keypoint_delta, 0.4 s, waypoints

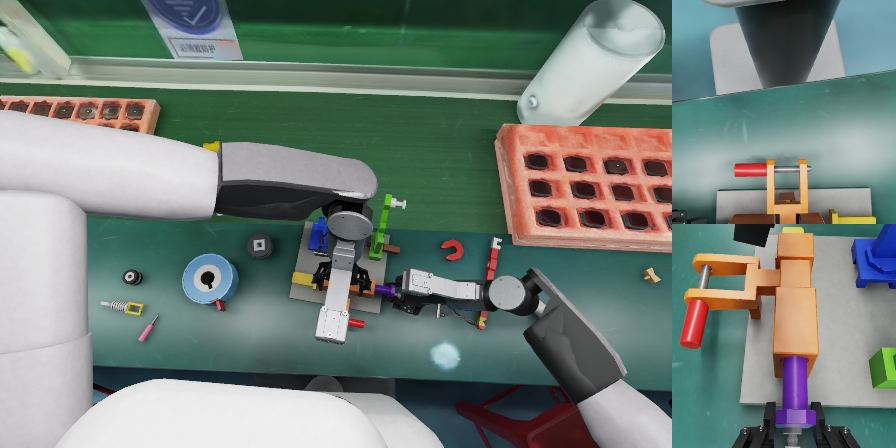R 125 796 115, -70 70 12, 17 0 99, 26. L 10 686 110, -3 97 -26, -99 1 16, 69. Camera 841, 0 94 33, 100 0 0

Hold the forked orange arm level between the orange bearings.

R497500500503500516497500485 L500501499495499501504500499
